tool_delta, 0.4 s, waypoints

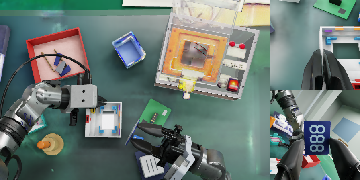R 15 683 14, -91 -24 33, 41 -61 68, 36. L -68 826 95, 77 64 0, -1 2 -100, 3. Camera 859, 1 99 15, 100 -1 0

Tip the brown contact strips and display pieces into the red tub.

R504501501500502500497 L494503504498501499497
